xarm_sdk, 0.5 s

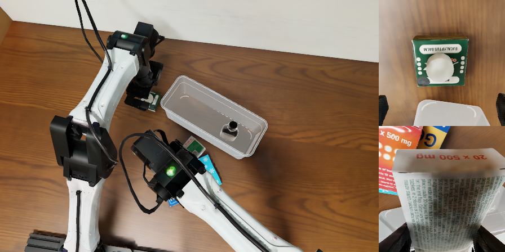R 285 41 132, 38 -5 -92, 54 82 18, 47. L 490 184 85, 5 -2 -100, 98 -21 5, 89. Camera 156 13 777, 33 4 -94, 13 -99 1
right.set_servo_cartesian([285.2, 41.0, 131.8, 169.1, 20.1, 142.9])
right.set_gripper_position(449)
left.set_servo_cartesian([489.7, 184.1, 85.2, 177.0, 0.5, 77.8])
left.set_gripper_position(847)

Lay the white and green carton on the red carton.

right.set_servo_cartesian([284.6, 39.1, 129.3, 169.3, 20.2, 142.2])
right.set_gripper_position(390)
left.set_servo_cartesian([492.0, 189.5, 84.2, 176.7, 0.1, 78.6])
left.set_gripper_position(850)
